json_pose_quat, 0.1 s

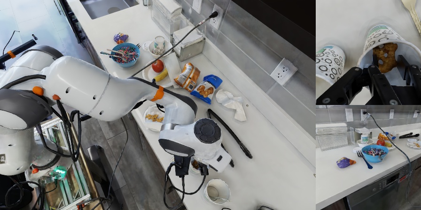R 562 -365 92, 13 -7 -99, 46 89 0, 36. Camera 313 -444 880, 25 44 -86, 87 -49 0
{"arm": {"position": [0.562, -0.365, 0.092], "rotation": [0.071, 0.236, 0.969, -0.017], "gripper": 0.036}}

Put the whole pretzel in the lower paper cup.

{"arm": {"position": [0.561, -0.365, 0.092], "rotation": [0.070, 0.236, 0.969, -0.017], "gripper": 0.042}}
